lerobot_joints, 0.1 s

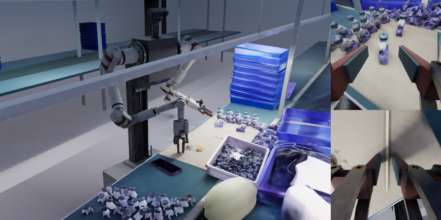R joints 139 -73 -130 -85 44 113 73, 498 -220 20, 1 0 -100, -54 -84 -1, 22. L joints -60 -105 156 -107 96 100 -79, 378 223 101, 65 57 -50, 66 -75 0, 54. Torso joints 614. Base. Camera 1629 -1482 892, -66 66 -34, 71 71 0
{"right_j1.pos": 138.8, "right_j2.pos": -72.5, "right_j3.pos": -130.3, "right_j4.pos": -85.3, "right_j5.pos": 43.8, "right_j6.pos": 112.6, "right_j7.pos": 72.8, "right_grip.pos": 28, "left_j1.pos": -59.8, "left_j2.pos": -105.1, "left_j3.pos": 156.3, "left_j4.pos": -107.4, "left_j5.pos": 95.8, "left_j6.pos": 100.2, "left_j7.pos": -78.7, "left_grip.pos": 68, "t1.pos": 613.7, "forward.pos": 0.0, "left.pos": 0.0, "turn_left.pos": 0.0}

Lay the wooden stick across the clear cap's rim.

{"right_j1.pos": 138.8, "right_j2.pos": -72.5, "right_j3.pos": -130.1, "right_j4.pos": -85.0, "right_j5.pos": 44.0, "right_j6.pos": 112.8, "right_j7.pos": 72.5, "right_grip.pos": 0, "left_j1.pos": -59.8, "left_j2.pos": -105.1, "left_j3.pos": 156.3, "left_j4.pos": -107.4, "left_j5.pos": 95.8, "left_j6.pos": 100.2, "left_j7.pos": -78.7, "left_grip.pos": 70, "t1.pos": 613.7, "forward.pos": 0.0, "left.pos": 0.0, "turn_left.pos": 0.0}
